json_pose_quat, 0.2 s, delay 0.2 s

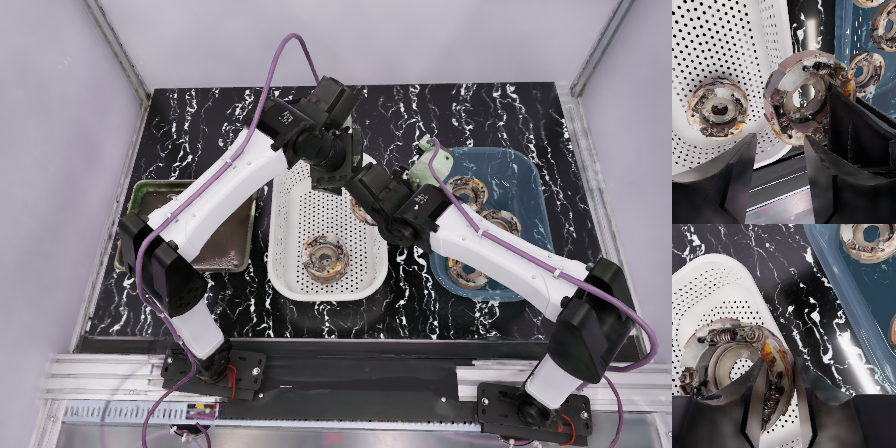R 306 -22 201, 78 -9 -62, -32 -91 -26, 24. L 303 69 245, 38 -30 -88, -2 -95 31, 41. Camera -161 -2 973, 47 10 -88, 13 -99 -4
{"right": {"position": [0.306, -0.022, 0.201], "rotation": [0.049, -0.878, 0.204, -0.431], "gripper": 0.024}, "left": {"position": [0.303, 0.069, 0.245], "rotation": [0.158, 0.968, 0.024, 0.193], "gripper": 0.041}}

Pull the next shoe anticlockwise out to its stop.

{"right": {"position": [0.306, -0.038, 0.200], "rotation": [0.006, -0.860, 0.241, -0.450], "gripper": 0.000}, "left": {"position": [0.307, 0.056, 0.227], "rotation": [0.161, 0.965, 0.107, 0.178]}}
